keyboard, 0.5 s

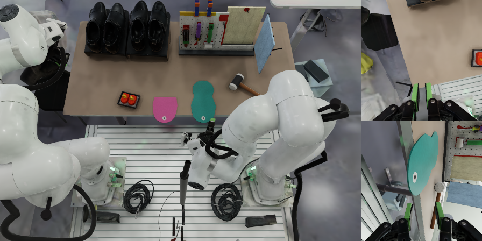R 151 1143 463, 27 34 90, 4 -94 34, 36. L -495 913 643, 2 98 18, 99 1 -17, 10. Camera 1175, 0 92 39, 100 0 0

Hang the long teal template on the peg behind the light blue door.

R> a10 f14 s5 i2 q5 j2 x1 L> x1
